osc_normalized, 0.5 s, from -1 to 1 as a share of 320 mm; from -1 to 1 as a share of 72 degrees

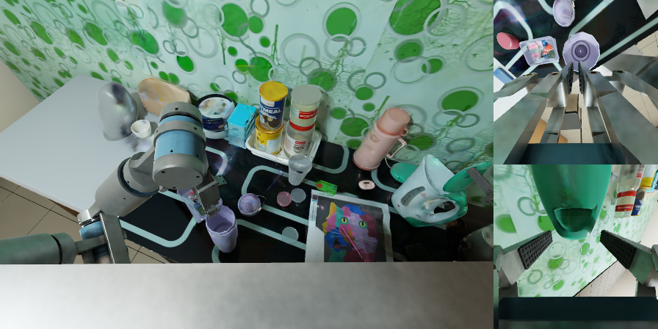R 415 -651 471, 96 27 2, -27 96 1, 84. L 307 98 413, 4 2 -100, -82 -57 -5, 9. Base. Camera 55 -2 1006, 57 0 -82, -1 -100 0

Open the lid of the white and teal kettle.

[-0.119, -0.043, 0.094, -0.011, 0.001, -0.008, -0.83, 0.000, 0.001, 0.000, 0.000, 0.000, 0.000, 0.84, 0.000, 0.000, -0.002]
